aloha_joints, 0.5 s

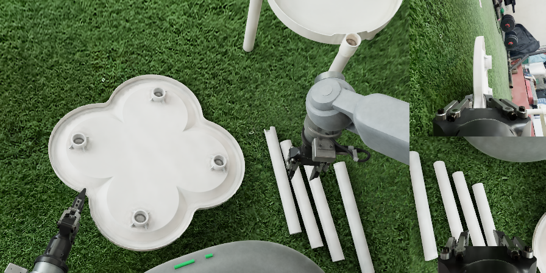R joints -20 36 -44 85 -36 38 -62, 320 -284 109, -23 9 -97, 32 95 1, 44. L joints 45 -36 53 -76 -142 -17 39, 413 220 118, 82 -45 -37, 24 -32 92, 18. Camera 119 8 1248, 30 -8 -95, -26 -96 0
[0.786, -0.634, 0.934, -1.330, -2.472, -0.295, 0.674, 0.19, -0.355, 0.635, -0.776, 1.485, -0.625, 0.659, -1.088, 0.45]

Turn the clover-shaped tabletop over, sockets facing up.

[0.797, -0.756, 0.927, -1.085, -2.527, -0.133, 0.732, 0.00, -0.274, 0.713, -0.906, 1.448, -0.632, 0.768, -1.104, 0.44]
